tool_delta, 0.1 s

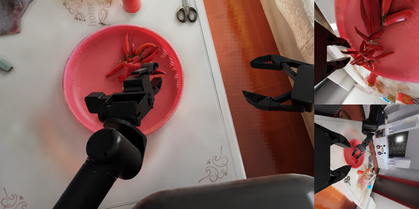R 200 685 216, -87 40 29, 32 0 95, 66. L -5 875 293, 34 69 65, -22 -61 76, 33. Camera 971, 0 97 23, 100 0 0

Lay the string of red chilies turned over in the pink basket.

R500500500500500500501 L501501472500500500501
